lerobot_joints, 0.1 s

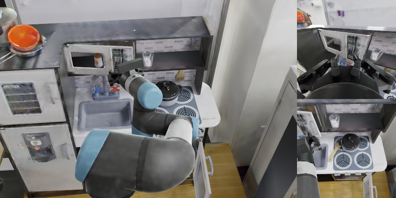R joints -195 -73 109 -191 -55 -15, 716 95 544, 87 36 -34, 38 -92 0, 51. Camera -264 58 1354, 71 -6 -70, -7 -100 1
{"j1.pos": -194.8, "j2.pos": -73.0, "j3.pos": 109.0, "j4.pos": -191.2, "j5.pos": -55.2, "j6.pos": -14.8, "grip.pos": 60}

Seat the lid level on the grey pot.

{"j1.pos": -195.8, "j2.pos": -70.9, "j3.pos": 105.7, "j4.pos": -189.3, "j5.pos": -52.9, "j6.pos": -16.0, "grip.pos": 60}
